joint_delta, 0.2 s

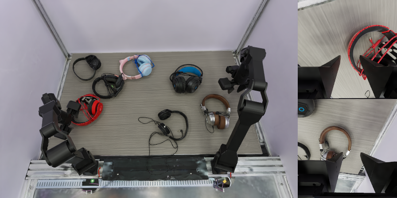R joints -16 118 109 -87 2 -25, 352 -414 139, -11 0 -99, 16 -99 -2, 45. L joints 33 79 45 -47 9 -39, 219 416 60, 21 -4 -98, 92 -31 22, 50. Camera -171 9 960, 51 2 -86, 0 -100 -2

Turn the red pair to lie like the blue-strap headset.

R500500500500500500499 L493511480533495490501
